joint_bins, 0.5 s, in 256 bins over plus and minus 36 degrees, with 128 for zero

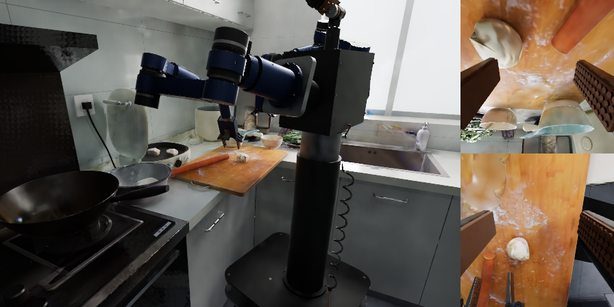R joints 14 47 -108 -75 -79 -25, 369 -202 188, 1 0 -100, -97 -24 0, 71. L joints 1 69 -81 92 -46 -12, 422 -20 100, 21 -41 -89, 91 42 2, 67. Camera -453 883 490, 66 -68 -32, -71 -70 0

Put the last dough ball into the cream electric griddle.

128 128 128 128 128 128 245 130 132 124 125 132 140 230
